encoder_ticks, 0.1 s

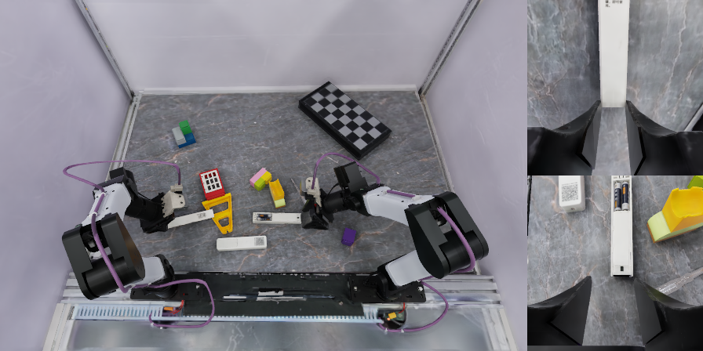R joints 23 86 32 -7 -53 -47, 201 -88 48, -4 85 -53, 99 -2 -11, 51. L joints 24 76 39 -56 26 96, 181 336 43, 12 -43 -89, -95 -31 2, 28. Camera -161 7 953, 49 3 -87, 1 -100 -3
2314,3028,2414,1968,1450,1508,51,2320,2915,2489,1410,2344,3144,28

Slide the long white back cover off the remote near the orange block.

2381,2996,2398,2097,1448,1589,56,2432,2977,2534,1362,2351,3291,17
